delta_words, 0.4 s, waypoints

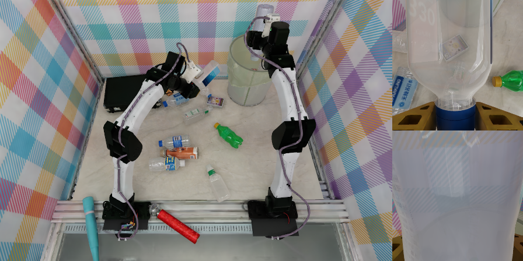R 252 574 786, -9 22 97, 100 7 7, 63. L -23 723 621, 50 76 42, 66 -2 -75, 29. Camera 970, -1 87 50, 100 2 0

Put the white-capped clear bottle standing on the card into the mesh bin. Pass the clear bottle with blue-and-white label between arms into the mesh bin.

R right 9 down 42 away 14 tipnear 2 cw 2 tipleft 1 close 24 L right 30 up 51 near 4 tipaway 4 ccw 2 tipright 11 close 24
